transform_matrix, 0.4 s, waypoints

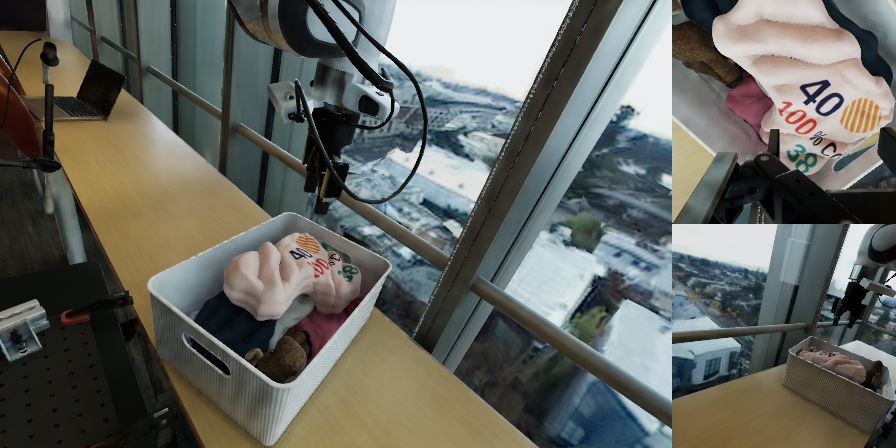R 637 0 295, -2 3 -100, 32 95 2, 72. Camera 304 -414 552, 61 63 -49, 78 -58 22
matrix: -0.948 0.318 -0.017 0.637 0.317 0.948 0.027 0.000 0.025 0.020 -0.999 0.295; gripper: 0.072

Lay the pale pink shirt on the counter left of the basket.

matrix: -0.933 0.361 0.003 0.658 0.361 0.933 0.003 -0.001 -0.002 0.003 -1.000 0.289
